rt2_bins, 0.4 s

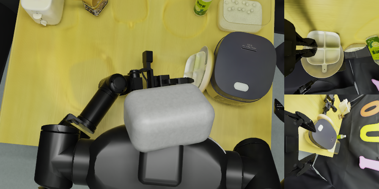R 261 -450 282, 74 30 -60, 38 -92 0, 92. L 324 -148 77, 20 -92 -34, -5 -36 93, 4. Camera 60 37 1268, 16 1 -99, 8 -100 0

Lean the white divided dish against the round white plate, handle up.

0 128 128 128 128 128 128 0 129 128 128 127 128 128 177
